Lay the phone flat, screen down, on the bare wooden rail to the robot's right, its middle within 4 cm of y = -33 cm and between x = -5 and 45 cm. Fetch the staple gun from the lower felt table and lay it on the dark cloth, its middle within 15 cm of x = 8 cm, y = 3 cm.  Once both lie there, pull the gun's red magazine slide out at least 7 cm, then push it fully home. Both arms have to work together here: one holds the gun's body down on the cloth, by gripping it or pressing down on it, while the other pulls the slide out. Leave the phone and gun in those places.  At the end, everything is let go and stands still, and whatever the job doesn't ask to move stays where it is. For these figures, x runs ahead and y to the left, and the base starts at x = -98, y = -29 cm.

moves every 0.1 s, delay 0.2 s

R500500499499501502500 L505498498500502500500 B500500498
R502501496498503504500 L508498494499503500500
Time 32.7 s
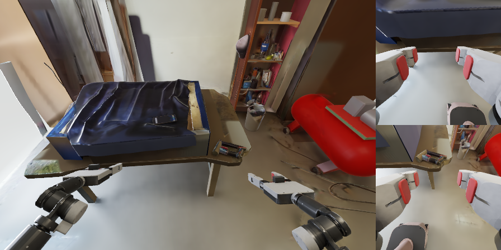C541 R597690367498567575600500503105e605627230 L391692382496569572600502504105e391625247 E500541

R504499495497506509500 L519494490498507500500
R504498493496509513500e524497504 L529491486497511500500
R506496492495511517500e528496505 L540486482496514499500
R507496490494512520500 L548483480495517499500
R507494491493514522500 L551481480496518499500
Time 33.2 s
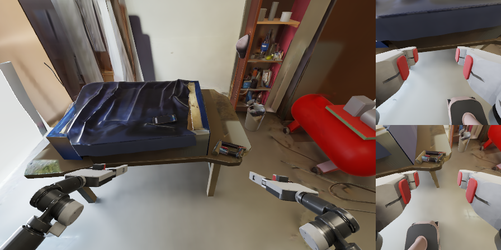C541 R598689365494570571598518492106e610626232 L403688378507571570599501489105e387624247 E500541

R508494490493514522500 L551481479496518499500
R508494490494514522500 L552481479495518500500
R508495490493515522500 L552480480496519500500
R508495490493515523500 L553480480496519499500
R508495490493514523500 L552481480495518499500
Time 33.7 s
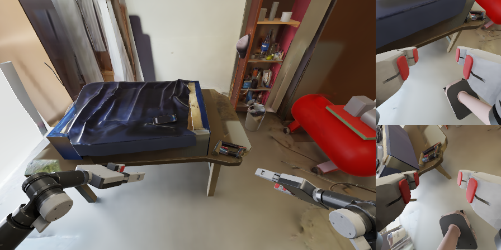C541 R602686360481573565576553463106e617624234 L433678365531577556589497455105e381620256 E500541

R509495489493514522500 L552480481496518499500
R509495489493514522500 L552480481496519499500
R508496489493514522500 L553480480495519500500
R508496489493515522500 L554479481496518500500
R507496489493515523500 L554484480498518501500
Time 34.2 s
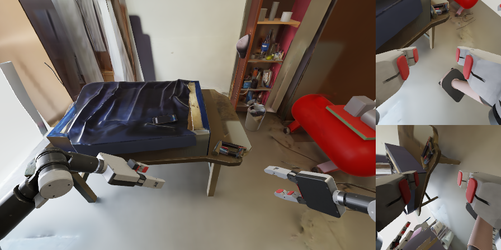C541 R605682355466570563533571439106e623622234 L462668353549581534567491426105e383612273 E500541

R508496489493514523500 L554488479499517503500
R507496489493514522500 L553494478502516506500
R507496489493514522500 L554499477504516508500
R503495489491514521500 L546503479504513508500
R500494490490514520500 L537504484505510508500
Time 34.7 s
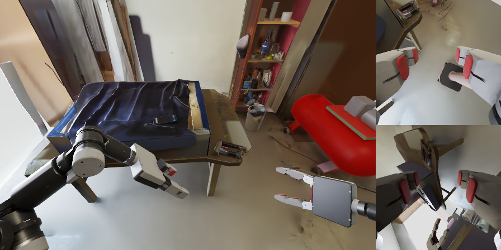C541 R609678351454561565482566427106e624620233 L493663341551585515539493408105e400601288 E500541

R491492492487512518500 L525504488504507505500e534498495
R484490492484511517500 L516502493502504503500e525502492
R477486495482510515500 L507502495
R472485496480509514500
R470483497479508514500
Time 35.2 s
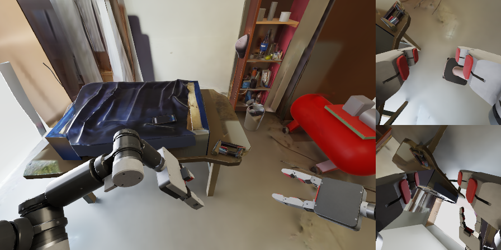C541 R606673346449560562444532424106e624620234 L508665334543589513525502403105e417597289 E500541

R470483497479508514500e500497534
R471483498479508513500e498496535 Le505504495
R469482499479508514500 Le505505495
R470482499479508513500
R470483497479508513500
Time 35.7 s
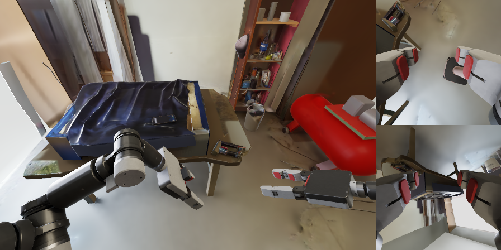C541 R589663345441567545429482432106e624618250 L507665334543589514525503403105e419597288 E500541

R471483497479508514500
R471484497479508514500
R476487498483507511500
R480490498486506509500
R486494498490504506500
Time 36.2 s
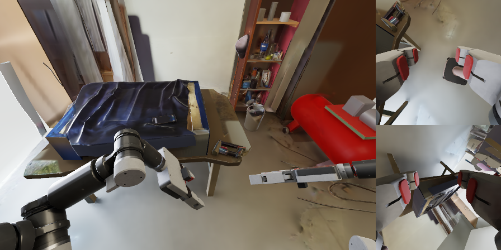C541 R574654344430565529430441461106e624613265 L507665334543589514525502403105e419597287 E500541

R491496498495501503500
R496499498
R499501498
R499502498
R499502498
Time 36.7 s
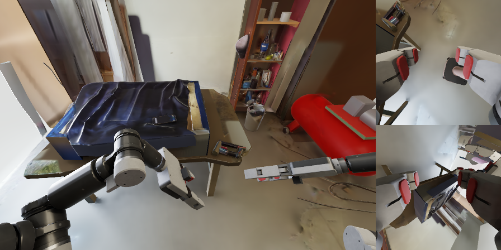C541 R569651343426562524433431472106e622611269 L507665334543589514525502403105e419598288 E500541

R500502498
R500502498
R500502499
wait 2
B505501500
B509503500
B514505500
B517506500
B518507500
B518507501
B518507501
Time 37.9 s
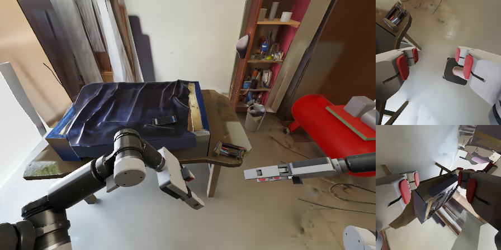C542 R570651342426562524433431472106e624612268 L509665333543589514525502403105e421598286 E500541

B517507500
B517507500
B517507500
B518507500
B518507500
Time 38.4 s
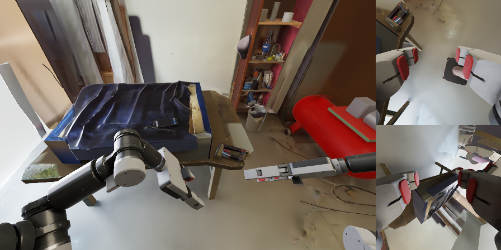C541 R569651342426562524433431472106e623611268 L508665333543589514525502403105e419598286 E500541

B518507500
B518507500
B517507500
B517507500
B517507500
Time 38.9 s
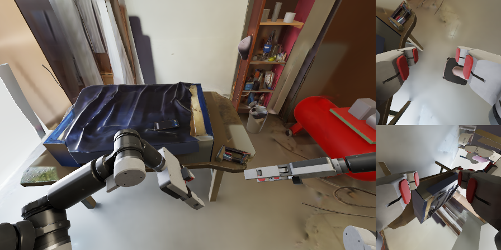C541 R568652342426562525433431473106e621613267 L506666334543589513524502403105e418599288 E500541

B518507500
B518507501
B518507501
B518507500
B518507500
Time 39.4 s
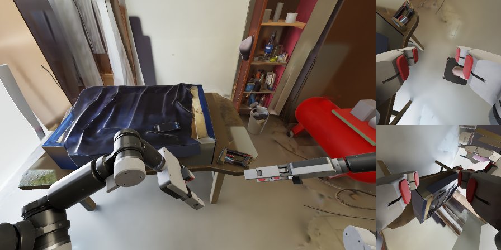C542 R570654341425562524433431472106e624614268 L509668332543589514526502403105e421601285 E500541

B518507500
B517507500
B517507500
B517507501
B518507501
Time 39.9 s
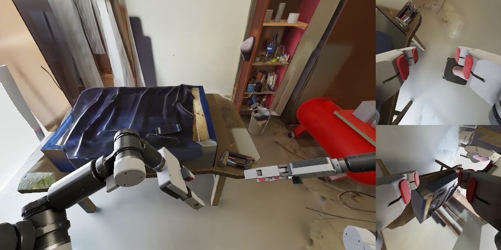C541 R570652346425562523433431472106e624613272 L509666336543589514526502403105e421599289 E500541

B518507500
B518507500
B518507500
B518507500
B518507501
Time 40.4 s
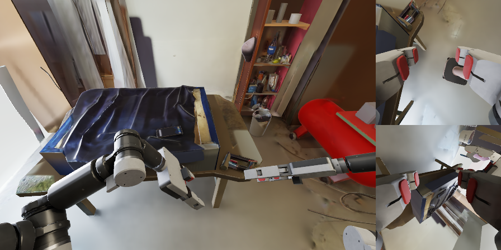C542 R569652342425562523433431472106e624612269 L508666333543589514526502404105e421599285 E500541

B517507500
B517507500
B517507500
B518507500
B518507500
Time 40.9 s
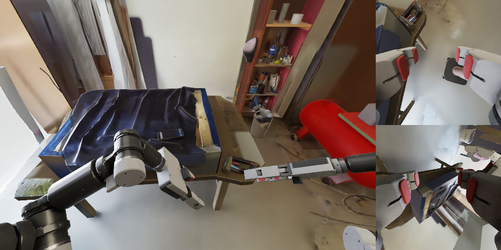C541 R569651341426562524433431473106e623611268 L508665333543589514525502403105e420598286 E500541

B518507500
B518507501
B517507500
B517507500
B517507500
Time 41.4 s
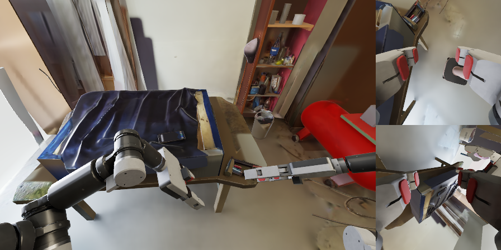C541 R570652342426562524433431473106e623612268 L508666334543589513525502403106e420599287 E500541

B518507501
B518507501
B518507500
B518507500
B518507500
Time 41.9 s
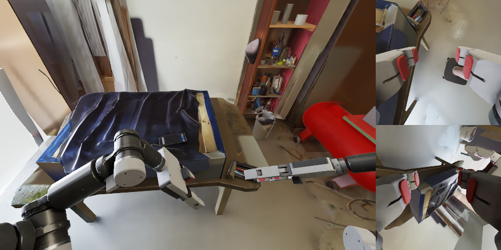C541 R567652342426562524433431473106e621612268 L506666333543589513525502403106e418599287 E500541

B518507500
B518507500
B517507500
B517507501
B517507501
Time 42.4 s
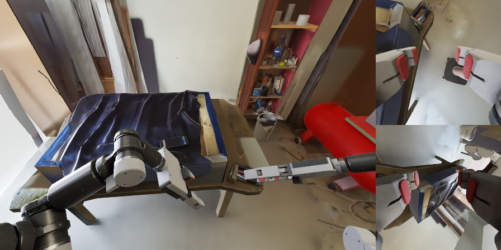C541 R568651343426562524433431473106e622611269 L507665334543589513525502403106e419598288 E500541

B518507500
B518507500
B518507500
B518507500
B517507500
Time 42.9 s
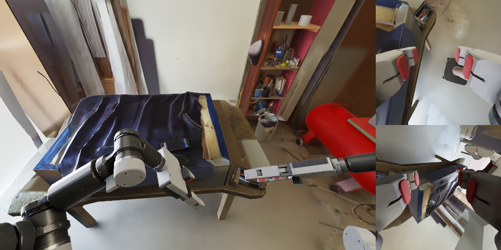C542 R567653339426562525433431473106e620614265 L506667331543589513524502403106e417600285 E500541

B517507501
B517507501
B518507500
B518507500
B518507500
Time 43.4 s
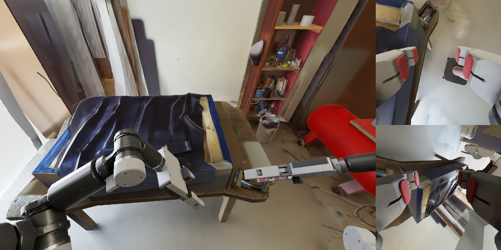C542 R571653340426562524433431472106e625614267 L510667332543589514525502403106e421600285 E500541

B518507500
B518507500
B518507500
B517507501
B517507501
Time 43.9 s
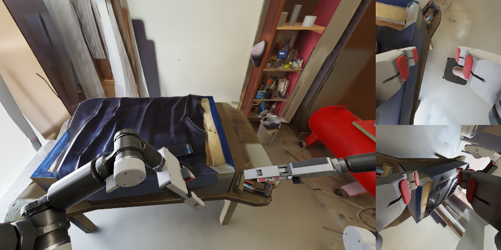C542 R570652343425562523433431472106e624612269 L509666334543589514526502403106e421599286 E500541

B517507500
B518507500
B518507500
B518507500
B518507500
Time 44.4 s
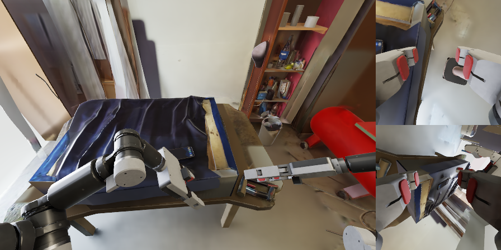C542 R568656342425562523433431472106e623616269 L507670333543589514526502403106e419603286 E500541

B517507500
B517507500
B517507501
B518507501
B518507500
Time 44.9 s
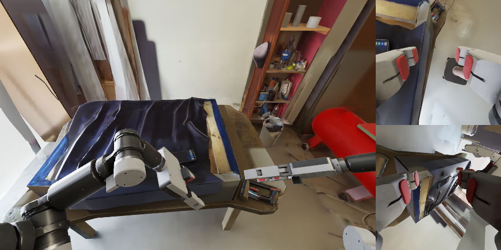C542 R570653338426562524433431473106e624613264 L509667329543589513525502403106e421600282 E500541

B518507500
B518507500
B518507500
B518507500
B518507501
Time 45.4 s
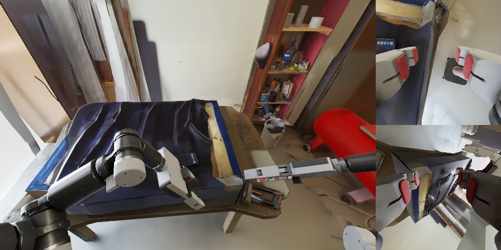C542 R569652342425562523433431472106e623612268 L508666333543589514526502403106e420599285 E500541

B517507501
B517507500
B517507500
B517507500
B518507500
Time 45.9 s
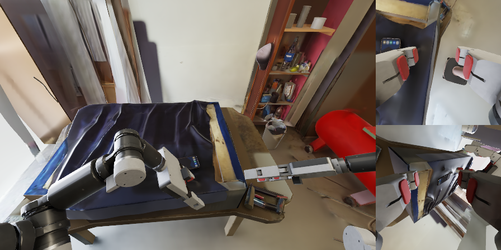C541 R568651343426562524433431473106e622611269 L507665334543589514525502403106e419598288 E500541

B518507500
B518507500
B518508501
B518508501
B518507500
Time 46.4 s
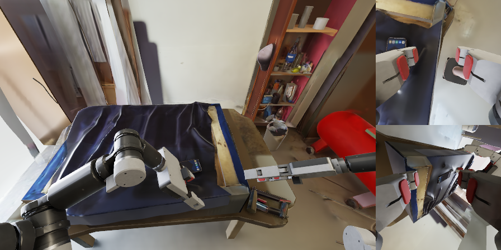C541 R569650341426562525433431474106e622610266 L508664333543589513524502403106e419597288 E500541

B518507500
B517507500
B517507500
B517507500
B518507500
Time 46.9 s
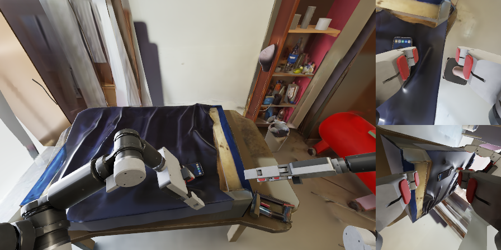C541 R567651344426562524433431472106e621611270 L506665335543589514525502403106e418598289 E500541

B518507501
B518507500
B518507500
B517507500
B517507500
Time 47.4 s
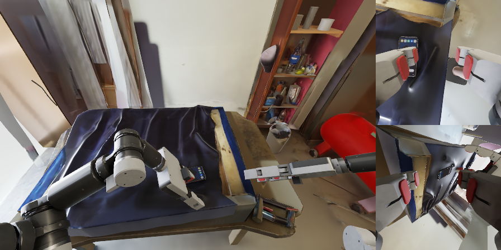C542 R566650344426562524433431472106e620611270 L505664335543589514525502403106e417597288 E500541

B517507501
B518507501
B518507500
B518507500
B518507500
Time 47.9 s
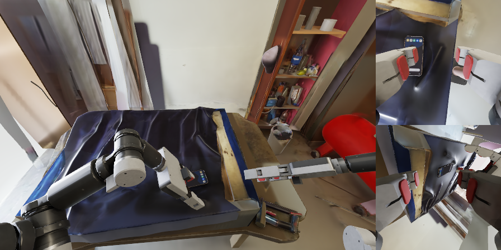C541 R569651344425562523433431472106e623611270 L508665334543589514526502404106e420598287 E500541

B518507500
B518507500
B517507500
B517507501
B517507501
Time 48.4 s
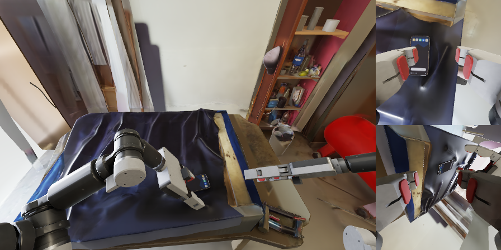C541 R569653342426562524433431473106e622613268 L507667334543589513525502403106e419600287 E500541

B518507500
B518507500
B518507500
B518507500
B518507500
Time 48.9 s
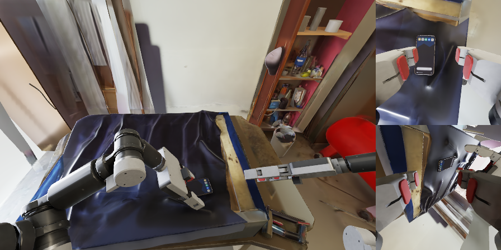C542 R569652342426562524433431473106e622613268 L508666334543589513525502403106e419599287 E500541

B518507501
B517507501
B517507500
B517507500
B518507500
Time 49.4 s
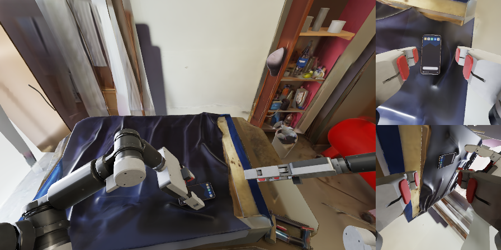C541 R568652343426562525433431474106e620612268 L507666336543589513523502403106e418599291 E500541

B518507500
B518507501
B513506500
B508504500
hold
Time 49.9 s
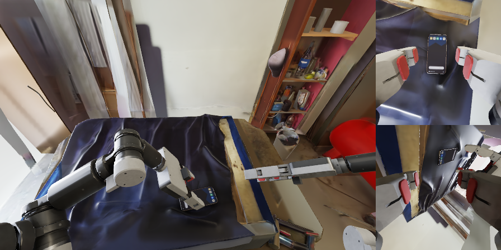C542 R565656343426562524433431472106e619616269 L504670334543589514525502403106e416603287 E500541

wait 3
B503497498
B506494495
B508490494
B509487493
B509486492
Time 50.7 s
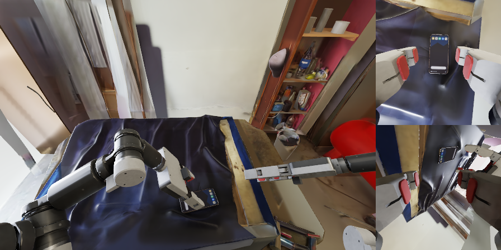C542 R570650344426562524433431472106e624610270 L509664335543589514526502403106e421597288 E500541

B507489494
B505493496
hold
hold
hold
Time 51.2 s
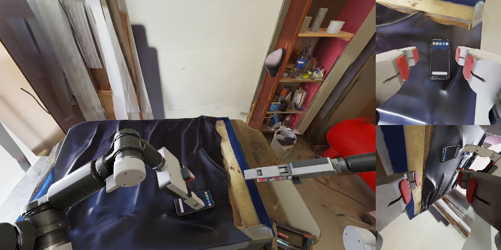C541 R570650341426562524433431473106e623610267 L508664332543589513525502403106e420597286 E500541

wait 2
L502504500
L504508500
L508516499500501500500
L511523498
L511525498
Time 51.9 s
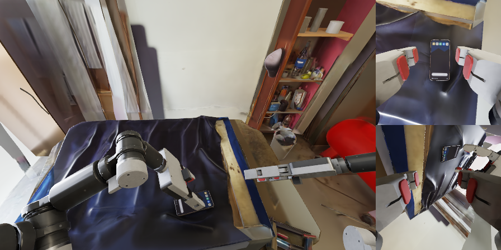C541 R569650341426562524433431473106e623610267 L510666332543589513525502403106e421597285 E500541

L512525497500501500500
L509519498e508507491
L505512498e507505493
L503505499
hold
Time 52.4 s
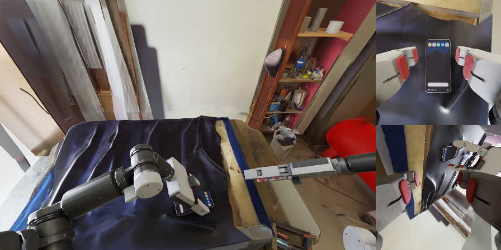C541 R569650341426562524433431473106e623610267 L515678332544589513523503403105e424599282 E500541

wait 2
L500501500
L501502500
L501502500
L500502500
L500502500500501500500
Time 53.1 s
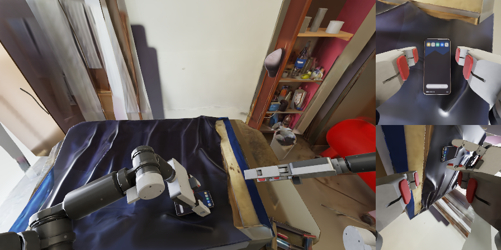C541 R569650341426562524433431473106e623610267 L516679332544589513524502403105e425600282 E500541

L501503500
L501503500
L501502500
hold
L500502500
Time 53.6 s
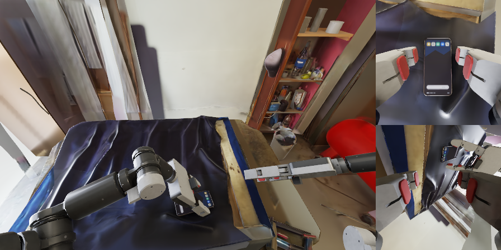C541 R569650341426562524433431473106e623610267 L516680332543589513523503403105e425600281 E500541

L500503500
L500503500
L500503500
L500503500
L500503500
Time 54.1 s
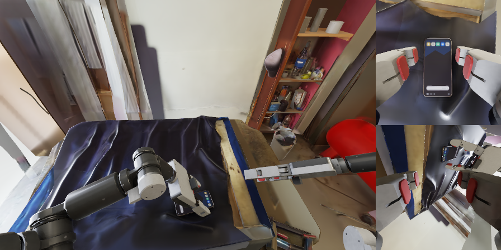C541 R569650341426562524433431473106e623610267 L516681332544589513523503403105e425600281 E500541

L500502500
L500503500
L500503500
L500500500
hold
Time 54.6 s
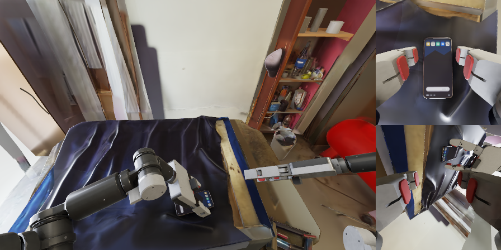C541 R569650341426562524433431473106e623610267 L516682332544589513522503403106e425600281 E500541

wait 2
L500502500500500500496
L500502500
L500501500500500500460
L500501500500500500460
L500501500500500500460
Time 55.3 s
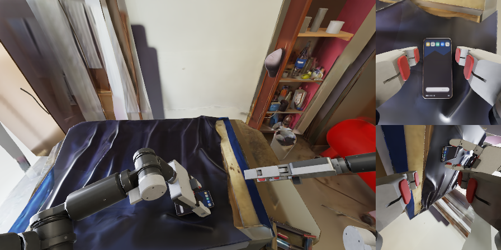C541 R569650341426562524433431473106e623610267 L517682332544589512523502403088e425600281 E500541

L500500500500500500460
L501500500500500500460
L501500500500500500460
hold
hold
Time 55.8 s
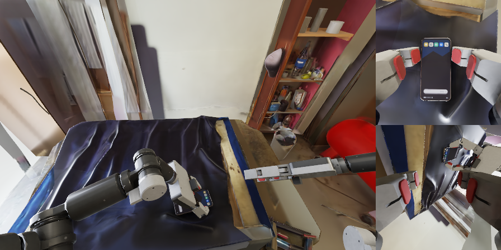C541 R569650341426562524433431473106e623610267 L516682332544589512523502403067e425600281 E500541

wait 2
L500497500
L500494500
L500486500
L501480500
L501475501499499498490
L500472501497498496490
L498475503493495492490
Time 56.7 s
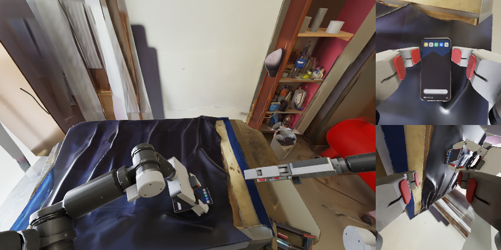C541 R569650341426562524433431473106e623610267 L516676332544589512523502403067e425599282 E500541

L497479503490492490490
L495484504488490487490
L494487504486489484490e472509501
L492489505484488484490e472509500
L492489505484488484490
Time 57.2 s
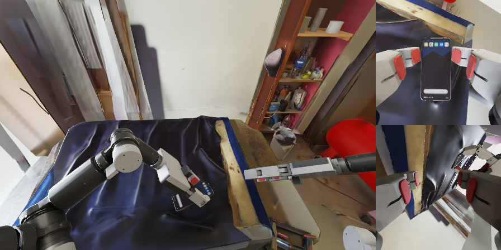C541 R569650341426562524433431473106e623610267 L515664333559580504534480408067e418600284 E500541

R495499498499501502500 L493489504484488484490
R490498496498501504500 L493490504484488484490
R481497493497500508500 L493489505485488484490
R473496490496500511500 L493489504484488484490
R466495487494501513500 L494489504484488483490
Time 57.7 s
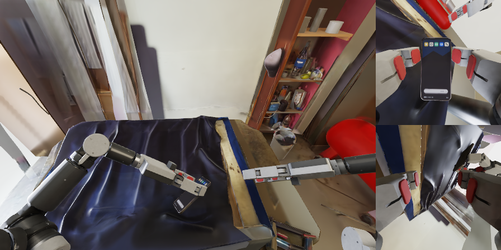C541 R566649339423559523436427474106e621611266 L511657335581558499540443428067e407606280 E500541

R461494485493501515500 L494489504484488483490
R459494485494501516500 L493490503484488484490
R460494485494501515500 L493489503484488484490
R460494485493501515500 L494490503484488484490
R460493485493501516500 L494490503484488484490
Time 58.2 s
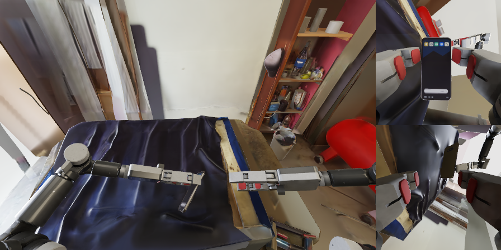C541 R546646331410540518458411484106e612616261 L508650336595530506529414458067e403612271 E500541

R459493485494501516500 L494489503484488484490
R459494485494501516500 L494490503485488484490
R464494486494501514500 L495492502487490486490
R469495488494500512500 L496494501489493489490
R478497492496500508500 L498495501493495493490
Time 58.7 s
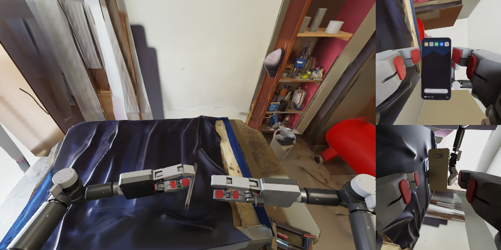C541 R525642323402514517485401496106e600621253 L505644338597504523507401490067e404619259 E500541

R487498495498500505500 L499497501496497496490
R494499497 L499499500498498498490
hold
hold
hold
